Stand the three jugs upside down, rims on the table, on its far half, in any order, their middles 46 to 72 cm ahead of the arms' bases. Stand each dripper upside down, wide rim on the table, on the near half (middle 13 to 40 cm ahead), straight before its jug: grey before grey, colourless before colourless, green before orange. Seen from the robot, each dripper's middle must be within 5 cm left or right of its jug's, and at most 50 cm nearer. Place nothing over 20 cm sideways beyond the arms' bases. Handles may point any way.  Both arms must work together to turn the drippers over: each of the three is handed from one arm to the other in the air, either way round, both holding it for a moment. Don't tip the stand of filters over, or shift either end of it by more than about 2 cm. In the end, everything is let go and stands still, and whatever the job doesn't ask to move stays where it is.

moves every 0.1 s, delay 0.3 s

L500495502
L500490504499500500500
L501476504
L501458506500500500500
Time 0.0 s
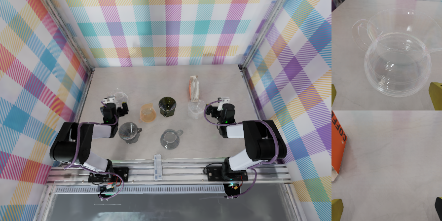C560 R576701376502547588600504496093 L421697377480544587597501522094

L507446509501504500500
L513449508498507500500
L528473511487514500500
L540493516478520501500
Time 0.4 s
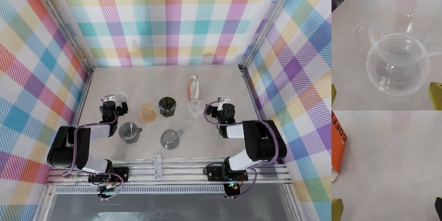C560 R576701376502547588600504496093 L421689378480545587597501522094

L560496522471529501465
L572499523465534501465
L579496514463538500481
L581493502462539498500
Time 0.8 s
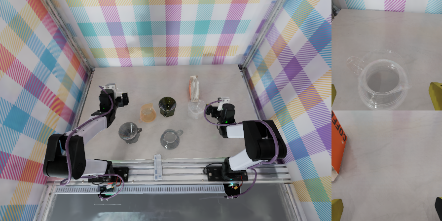C560 R576701376502547588600504496093 L430680386491554584600502509077

L579505484462539497500
L577516472461538495500
L574531459459537494500
L572537453459536493500
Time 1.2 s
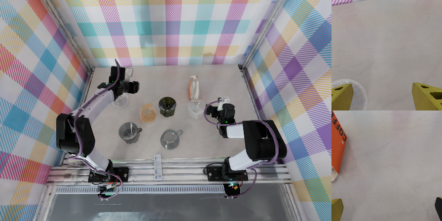C560 R576701376502547588600504496093 L455672397519575564596498473059

L563530450463532492500
L556520449466529492500
L539507458475521493500
L526499468481514494500
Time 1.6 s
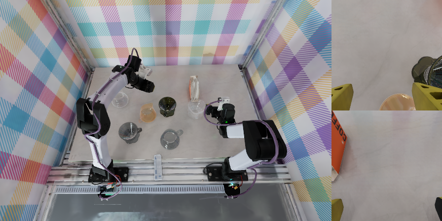C560 R576701376502547588600504496093 L475681393537588530584482449059

L511500474486508497500
L505502482490505498500
L503504485492504499500
L503504488494504498500
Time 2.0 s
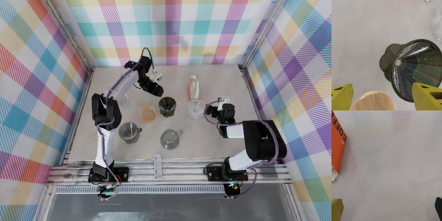C560 R576701376502547588600504496093 L487684386545589505573467440059

L504503489494503498500
L504503489494503498500
L504503489494503498500
L503503490495503498500
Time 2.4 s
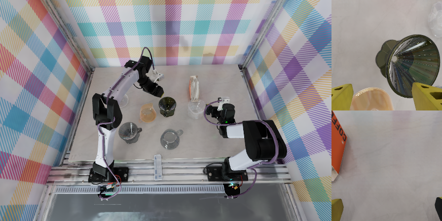C560 R576701376502547588600504496093 L487684385545589502572465440059

L503503491495503499500
L502501494497502499500
L502500496
L501498499
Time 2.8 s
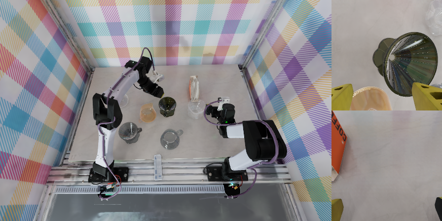C560 R576701376502547588600504496093 L488684383546589499571463440059

L501497500
L501498501
L501498501
L500498501
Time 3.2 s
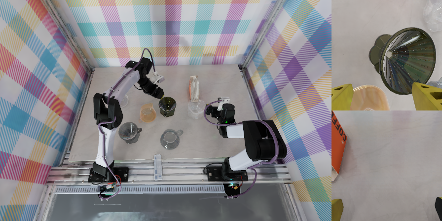C560 R576701376502547588600504496093 L488685382547588496569461440059

L500498501
L500498502
L500498502
L500498502
L500498501
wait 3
L503505501
L506510501501501500500
L512522500501502500500
L517534500501503500500
L518543498500503501500
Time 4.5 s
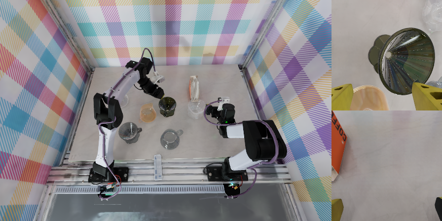C560 R576701376502547588600504496093 L489685381547588496569461439059

L517546498500503501500
L511537501
L504528502
L500518504
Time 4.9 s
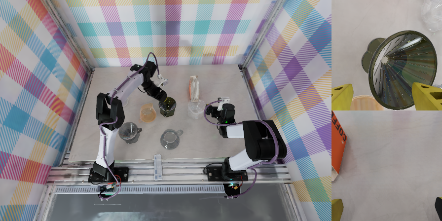C560 R576701376502547588600504496093 L494691380547588495566461436059

L498514503
L497514502
L497514501498499502500
L497513500498499502460
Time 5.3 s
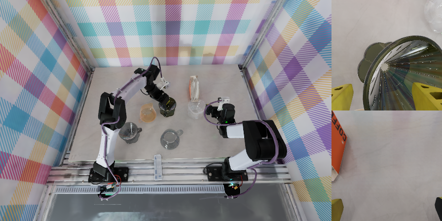C560 R576701376502547588600504496093 L496695380547588495565461434059

L497511500498499502460
L497507500498499501461
L498503501499499501480
L499501501500499501494
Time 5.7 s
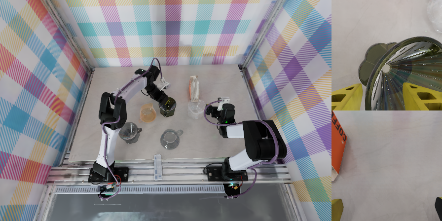C560 R576701376502547588600504496093 L496698380547588494565461435030

hold
hold
hold
hold
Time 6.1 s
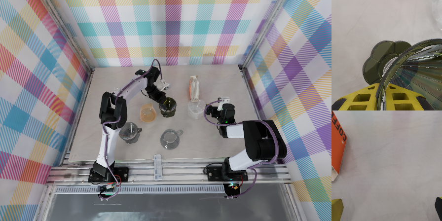C560 R576701376502547588600504496093 L496699380546588493566461435004

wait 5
R500496502 L499492500
R500491504499500500500 L499485500
R500478504 L499467500502500499497
R499461506500500500500 L501449500503500498497
R496446507502499503500 L500426495505501496497
R492445504501497506500 L498409490506501495497
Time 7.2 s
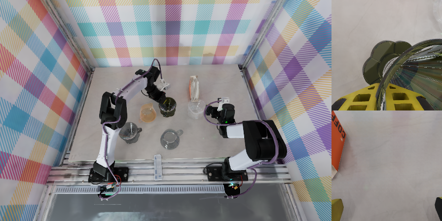C560 R576702375502550586600503495093 L496698381545589495567463435004

R484465499495495513500 L497409487508500494497
R475482496490492519500 L496412485509499494497
R466492494484491528481 L501438489508494495497
R459490492482490535481 L506458496507490495497
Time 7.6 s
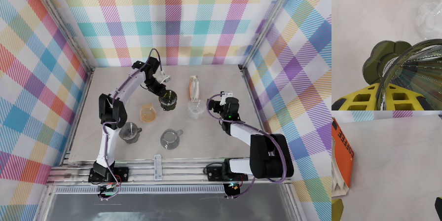C560 R574685378499546589600507497093 L497679384548588502566466433004

R454482489480491540489 L516473503507482493497
R453478485477492542500 L526480511510477490497
R453474479474493543500 L533476516512471485497
R453471475471493543500 L537464521515468480497
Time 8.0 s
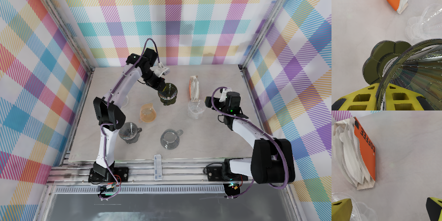C560 R567684377482555581596529502075 L496670383548587508570468436004

R455468469468494543500 L537452522517466474497
R456465465465494543500 L536445522518465470497
R458462461462494542500 L533444517517465465497
R461458459460495541500 L533443515516465461497
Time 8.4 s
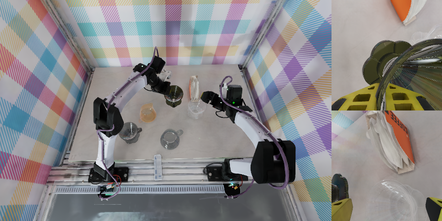C560 R553675372452559565575566496074 L505676383547585524584465458004

R464454456458495540500 L529446509514466456497
R467451454456495539500 L527445506514468453497
R471448454455494537500 L519447498513470448497
R474445455455494535500 L514445493513471445497
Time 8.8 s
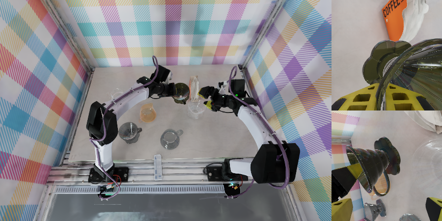C560 R544664365431555547551583478074 L511676382552574543585452481004

R480452460460495530500 L504443483511473441497
R485459465465496525500 L497439477511475438497
R490474475474497517500 L487434470509478435497
R494483484483498511500 L479431466508480433497
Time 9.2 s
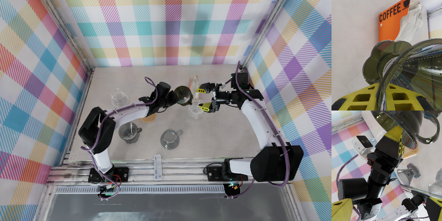C560 R536650355413543527525582449074 L514682376557557559568427505004

R497489490489499507500 L476429469508484439497
R497491493492499505500 L476429472507488444497
R497492495494499504500 L485429484509492456497
R497494496495499504500 L492432492510496466497
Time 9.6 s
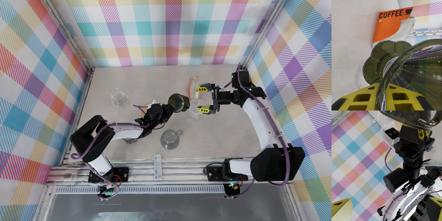C560 R534645350408535518515573433074 L508686362561535571530407520004

R492499499495499503500 L498438499511498475497
R488505503496499501500 L499447499511499481497
R475510507497500501500 L498455498510499486497
R465516511497501500500 L498459498509499488497
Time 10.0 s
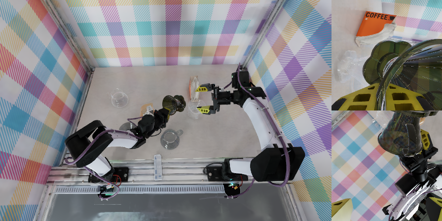C560 R534644350408535517514571431074 L504679357562516577498403522004

R457516510497502501500 L498462498509499489497
R455508510500503503500 L499465498508500490497
R464500509501503504500 L500475499506500493497
R474493507501502505500 L500486499504500496497
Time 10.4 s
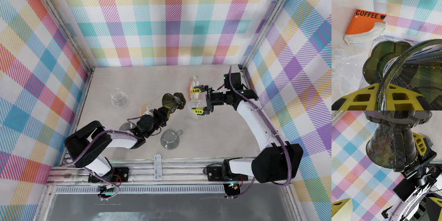C560 R524650350408536514517569429074 L504674357562510578492402519004

R487489508501502504500 L500494499
R493493505500502503500
R496497503
R497499501 L500502500
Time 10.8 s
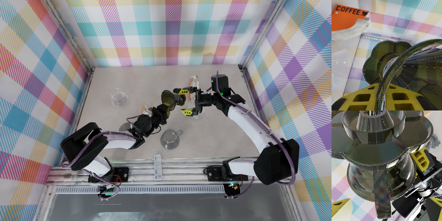C560 R515650351407533514514570430074 L504667357562501578485402514004

R497500500499500501460 L500503500
R497501499499499500460 L500502500
R498501499499499500460 L500502500
R499501500500500500465 L501502500
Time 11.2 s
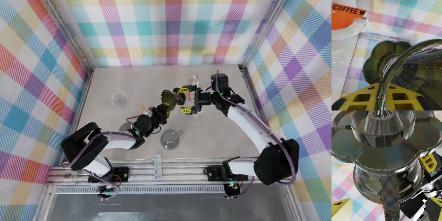C560 R515649352407532516512570430065 L504667357562501578485402513004

R499501500500500500474 L501502500
R500500501499500500486 L501502500
R500500500499500500486 L501502500
R500500500499500500486 L501502500
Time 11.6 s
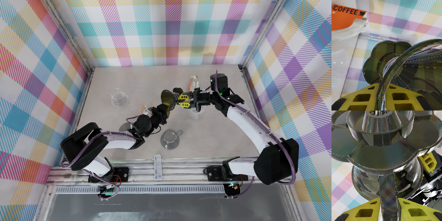C560 R514649351406532515513570430015 L504667357562501579484402513004

L501502500
L501502500
L501502500
L501502500
L501502500
L501502500
L501502500
L501502500
L500502500500500501540
L500503500500500501540
L497507497498500502528
R500495498 L493512493496499502500
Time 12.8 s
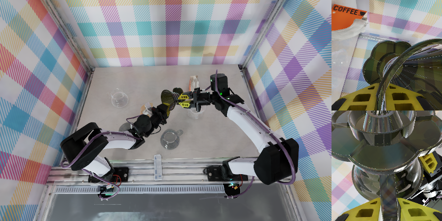C560 R514649352407533516513570430013 L504667357562501579485402513018

R500496499503499500490 L484511481496499502500
R501497500503500500490 L474507471496499501500
R503502503505502497490 L473501472498499500500
R506507506507505493490 L477500478499499501500
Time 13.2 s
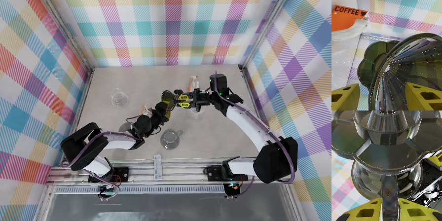C560 R514651352407533515512567427013 L503668355562502578487402513045

R512509514512510486490 L489509495498499508500
R518508521517514480490 L499515506498499515500
R528502523522516471490 L505524519497499527540
R536491525525517466490 L511526528497500537540
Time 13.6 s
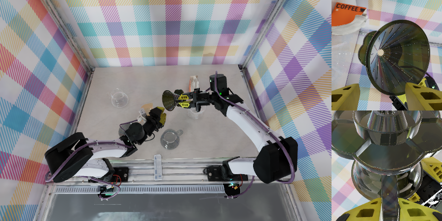C560 R515652353408536518513567427013 L497666346563500577487401511045

R546479522527516461490 L509522536497502545529
R554474518527515457490 L506527536495504552509
R562489511523513453490 L498527530492508555505
R567506505519512449490 L491526523490511557500
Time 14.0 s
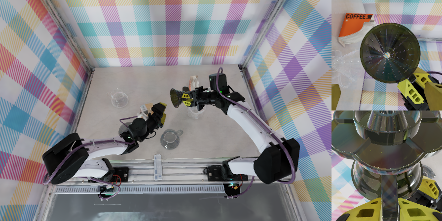C560 R521655359424554536520572434013 L499666351561512578509401508086

R570519506517512448490 L480525514487513556500
R570519511519512448490 L473525506485515555500
R573531509518511447490 L466531498483518552500
R574541505516511446490 L461535492481519551500
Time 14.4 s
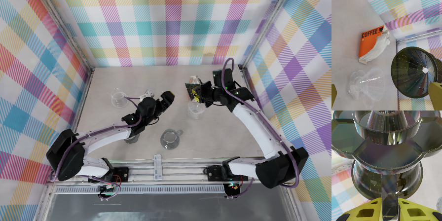C560 R537654363460572557545569444013 L501662365552540576557418504092

R575544499514510444490 L458543487479521548500
R575539495513509444490 L457546484478523545500
R571524490511508447490 L456551482476525541500
R567511487509508450490 L456553480474525538500
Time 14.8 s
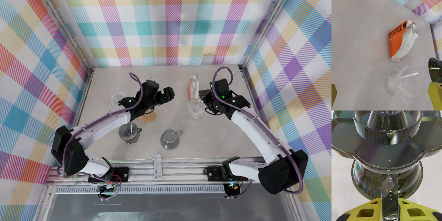C560 R554669362496578562567548444013 L495662368540563566585448498092

R551497494509506460490 L457551477473527535500
R538492499509505469490 L457548473471528531500
R522501507510504480490 L456538469470528527500
R512515512510503488490 L456529466469527524500
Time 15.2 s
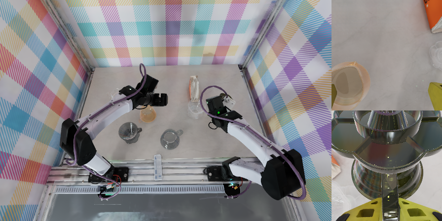C560 R572685356533571562580513442013 L484673367524585547597483482092

R507534511508503491490 L461516467471523519500
R506546509507502493490 L465506467473520515500
R508544503507502494490 L473504471478513511500
R509536499508502495490 L479506473481507508500
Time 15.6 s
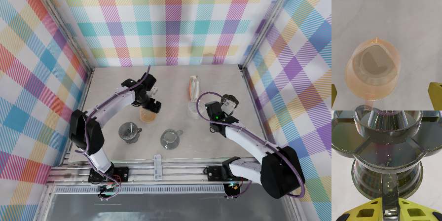C560 R577691356544563564581502441013 L474683363510597523590501457092

R508518502510502496490 L485508477484502506500
R507517497504501496490 L488508481487499505500
R505513494500500497490 L490506485489497503500
R505511492497500497490 L490505486490496503500
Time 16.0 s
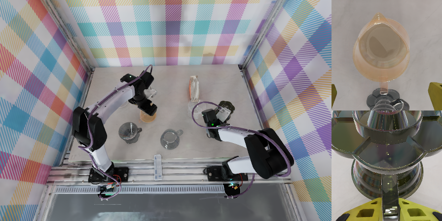C560 R578706356547560565580501440013 L469683360503599511582504442092

R504511491496500497490 L490505487490495503500
R504511491496500497490 L490505487490495503500
R504511491496500497490 L491504488491495502500
R504510490495499498490 L493503489493496502500
